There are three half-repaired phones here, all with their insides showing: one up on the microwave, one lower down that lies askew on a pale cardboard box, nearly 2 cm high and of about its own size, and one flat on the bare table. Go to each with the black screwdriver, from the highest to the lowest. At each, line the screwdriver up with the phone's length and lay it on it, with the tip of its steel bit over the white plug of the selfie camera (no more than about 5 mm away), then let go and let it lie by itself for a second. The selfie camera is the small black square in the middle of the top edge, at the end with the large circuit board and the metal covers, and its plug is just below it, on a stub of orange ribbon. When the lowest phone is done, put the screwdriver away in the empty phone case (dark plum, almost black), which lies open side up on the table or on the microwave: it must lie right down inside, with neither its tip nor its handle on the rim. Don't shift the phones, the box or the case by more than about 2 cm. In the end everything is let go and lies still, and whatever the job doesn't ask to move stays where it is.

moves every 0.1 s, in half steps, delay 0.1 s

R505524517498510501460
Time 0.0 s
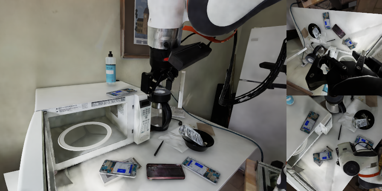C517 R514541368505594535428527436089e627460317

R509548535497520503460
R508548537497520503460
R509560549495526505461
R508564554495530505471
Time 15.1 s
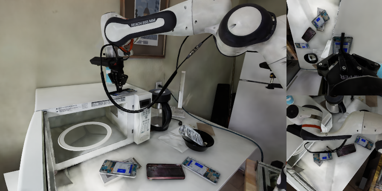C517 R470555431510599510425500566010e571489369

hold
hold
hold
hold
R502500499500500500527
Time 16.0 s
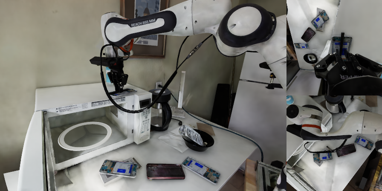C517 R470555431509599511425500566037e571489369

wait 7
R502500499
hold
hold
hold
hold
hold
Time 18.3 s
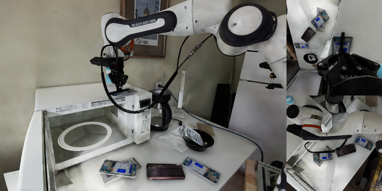C517 R470555431509599511425500566010e571488369

R500500500500500500491
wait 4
R507482486500488500491
R513466472500476500491
R525450448500462500491
R539442428500452500491
R550450414499448498491
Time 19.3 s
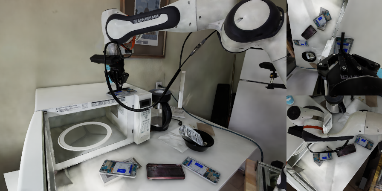C517 R471550426507599512415499553010e575483366

R558462408499446498491
R551478428501458498491
R552494430501460498491
R549506429502456499491
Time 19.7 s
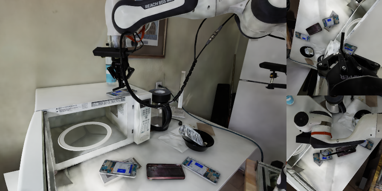C517 R477544414505599513405500532010e585473359

R540510442500464500491
R541516435500460500491
R540522431500456500491
R530518442502464501491
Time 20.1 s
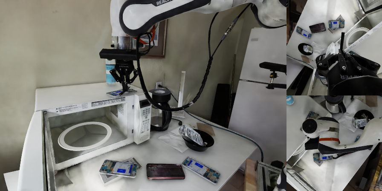C517 R482547404502599513401500512010e592467353

R528530443502460501491
R526540441502456501491
R519534454501462502491
R513546455502460501491
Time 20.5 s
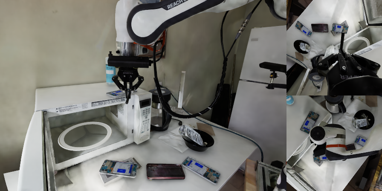C517 R486554396499599513400500493010e597464347

R507554457502456501491
R501544467501462502491
R498554468500460500491
R492560471501456502491
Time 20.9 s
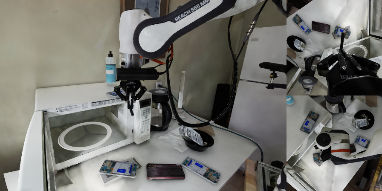C517 R487563390497599513403501475010e598463345

R489546476501462502491
R486556477501458502491
R479564477501454502491
R477554483501460502491
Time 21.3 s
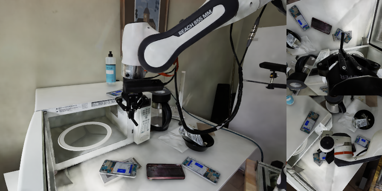C517 R488572386494599512410500456010e598463345

R475564484501458502491
R470572487501452502491
R471560491502460501491
R469568492502456499491
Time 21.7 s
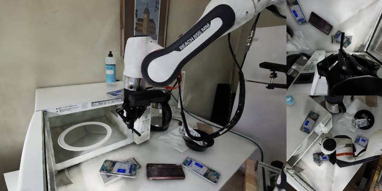C517 R488583383492599510420499440010e596464348

R466574490502452501491
R465560493502458501491
R465568493502456501491
R463576493502452501491
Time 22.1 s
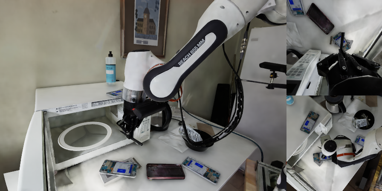C517 R487593382490599508433500426010e591467353

R464562495502458501491
R464572495501456502491
R462578496501452502491
R463564500503460503491
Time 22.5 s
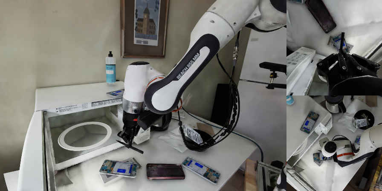C517 R486604380489599506449500414010e587471358

R463568500503458503491
R461566502503458503491
R461564502502460501491
R460546506501470502491
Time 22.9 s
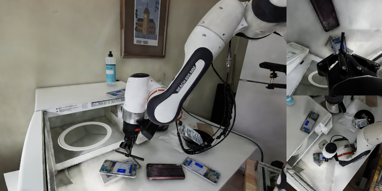C517 R486614379488599504466500406010e583475363

R459540509501474504491
R459534511503476503491
R461534510503476503491
R461532508503478503491
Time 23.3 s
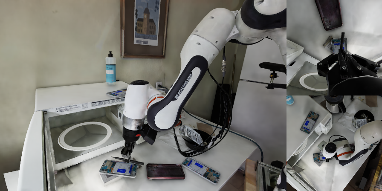C517 R486619378488599502475499403010e580479366

R461528508503480503491
R461526510503482503491
R463524510503482503491
R463524510503484503491
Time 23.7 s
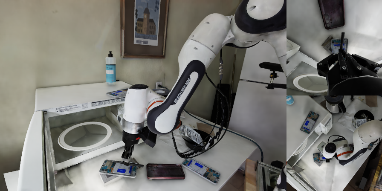C517 R485623378488599501482499402010e579481368

R463522510503486503491
R464516512503488503491
R466510511503490503491
R466506511503492503491
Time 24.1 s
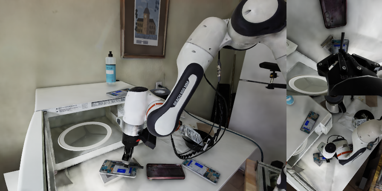C517 R485625378487599500485499401010e578483370

R466504511503494503491
R468504511503494503491
R471504508
R478506504
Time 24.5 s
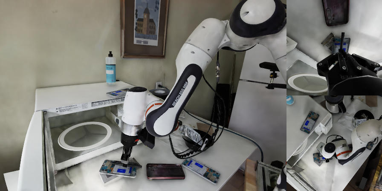C517 R482625379486599501488500401010e577484371

R488504501
R495500497
R499498496
R503496495
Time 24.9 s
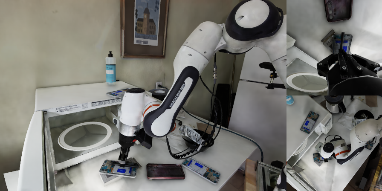C517 R480626380485599501488499401010e576485372

R503496497
R506496498
R506496500
R507496502
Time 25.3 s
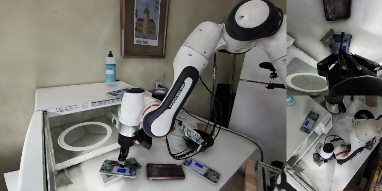C517 R480626379485599501489499401010e576486372

R507496502
R507496502
R504496501
R504496501
R504496501
R504496499
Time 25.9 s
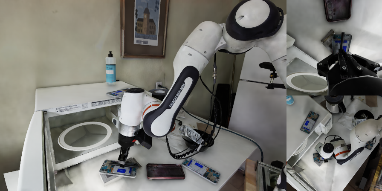C517 R480626379486599501489500401010e576485371

R504498499
R503500497
R503500497
R503502497
hold
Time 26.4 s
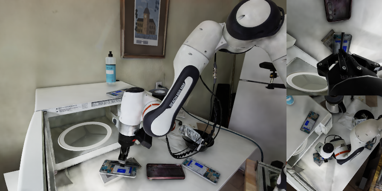C517 R480625379486599501489500401010e576485371

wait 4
R500504500
R501512502
R502516501
R501514502
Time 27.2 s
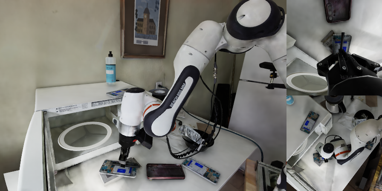C517 R481626379487599501489500401010e576485371

R497512503
R495510503
R492510502
R492510502
R492510502
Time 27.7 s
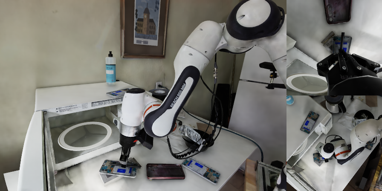C517 R482626379487599501488500401010e576485371

R492508500
R492508500
R494506500
R494502502
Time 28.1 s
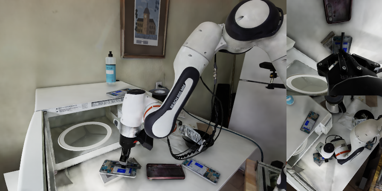C517 R482627379486599501488499401010e576486371

R495500503
R495498503
R497498503
hold
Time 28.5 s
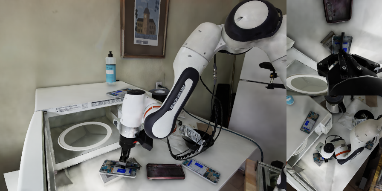C517 R481627379486599501488499401010e576486372

hold
hold
hold
R500500500500498500527
R500500500500498500527
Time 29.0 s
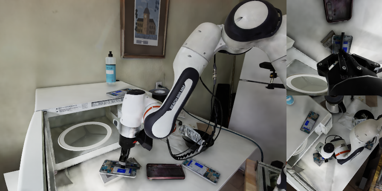C517 R481627379486599501488500401011e575486372

R500500500500498500525
R500500500499500498516
R500500500499500498506
hold
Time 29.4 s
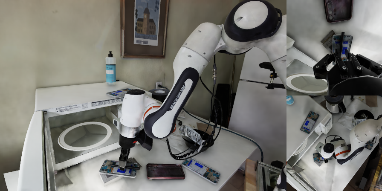C517 R481627380486599501488500401037e575486372

hold
hold
hold
hold
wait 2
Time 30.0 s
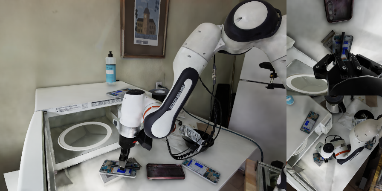C517 R481627380486599501488500401037e575486372

R501502498
R501506498
R502506499
R500504500
hold
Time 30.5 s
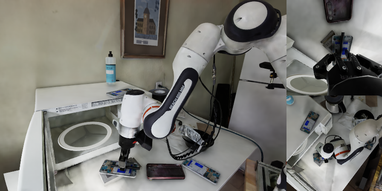C517 R481628379487599501488500401037e575486372

hold
hold
R500502500501500502464
R500502500501500502464
R500502500501500502468
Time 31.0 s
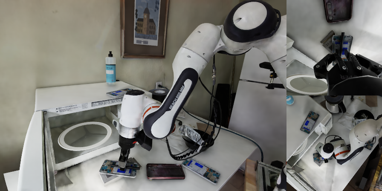C517 R481628379487599501488500401024e575486372

R501502502501500502477
R501500502501500502488
R501500502501500502491
R501500502501500502491
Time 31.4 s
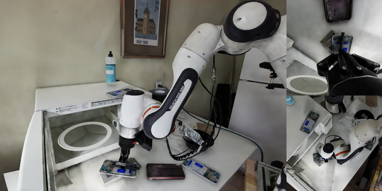C517 R481628379487599501488500401010e575487372

R500500500501500502491
hold
hold
R504500499
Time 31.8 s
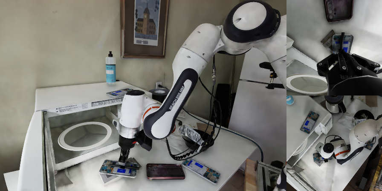C517 R480628380486599501488500401010e575487372

R504500499
R510492497500510500491
R514482498500522500491
R527470499499538498491
R535460499501550498491
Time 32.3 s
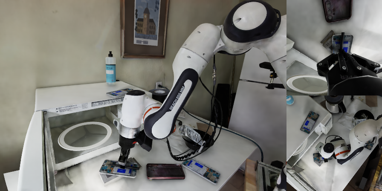C517 R481628380486599502481499402010e575485371

R543452499501556498491
R549448499502560499491
R555450498500560500491
R560454499500562500491
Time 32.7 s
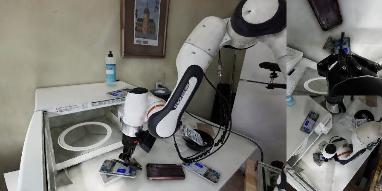C517 R486624380487599506456500410010e577481366

R562458498499562498491
R562462498499562498491
R561464496500562500491
R563466496500562500491
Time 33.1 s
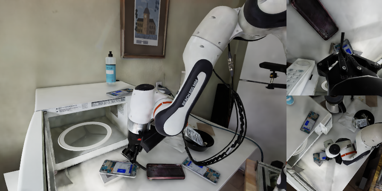C517 R493620381490599510432500427010e581475360

R563470496500562500491
R563470496498562501491
R563472496498560501491
R563474496498560499491
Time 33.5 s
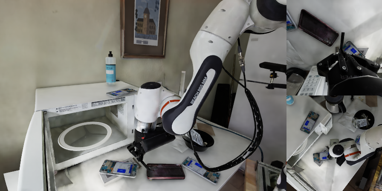C517 R501618381492599512413500450010e584472356

R563476496499562498491
R564476493499562498491
R564478493499562498491
R567478495499562496491
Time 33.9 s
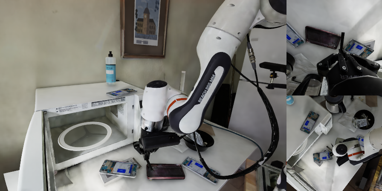C517 R508617382495599514403498477010e588469353

R569478494499562496491
R569478496499562496491
R569480494499562496491
R569480494498562494491
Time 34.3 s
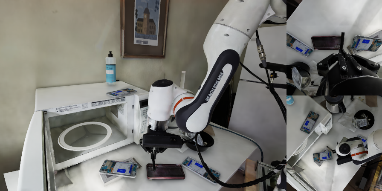C517 R516616382498599514400498506010e591466350

R567480495498562494491
R567482495498560494491
R567482495499560496491
R567484495499562496491
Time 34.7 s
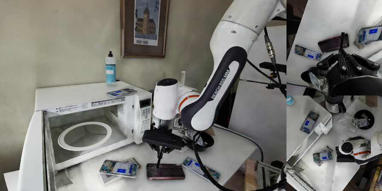C517 R524615383503599513406498534010e595464348

R567484495499562496491
R567484495499562496491
R567484495499560496491
R567486495499562496491
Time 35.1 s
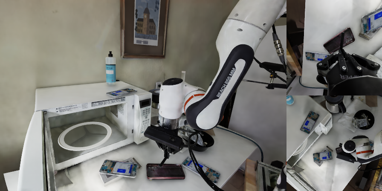C517 R532615383506599512420498560010e599463347

R567486495499562496491
R567488495497562497491
R565488497497562497491
R566490499497562497491
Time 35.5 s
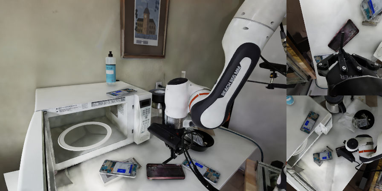C517 R540615383509599509441498581010e602462345

R566492501499562496491
R566492501499560496491
R566494499497560497491
R564496500497562497491
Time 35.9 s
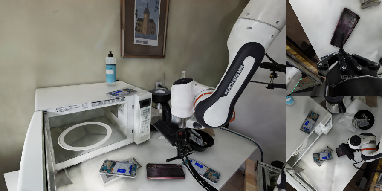C517 R548616384512599506467498594010e605461345

R563498502497562497491
R563500502497562497491
R559504503497562497491
R556508502498562499491
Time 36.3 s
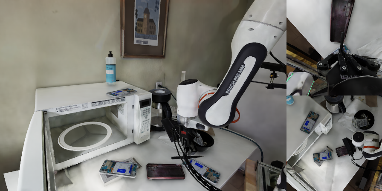C517 R556617385513599501496499600010e607461345

R552512503498562499491
R549516506498560501491
R543522507498560501491
R539528508495560503491
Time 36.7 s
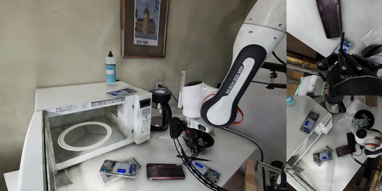C517 R563620386514599497524500597010e608461346

R526524505494544502491
R516516504494528502491
R504508501496514501491
R500504500498508501491
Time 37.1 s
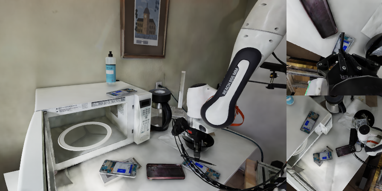C517 R567622386512599493540502592010e607461348

R498502499498506501491
R498502499498506501491
hold
hold
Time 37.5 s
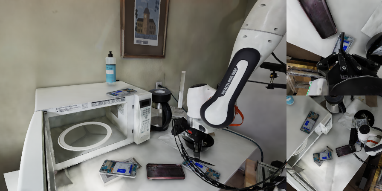C517 R567622386511599492542502591010e607461348

hold
hold
hold
hold
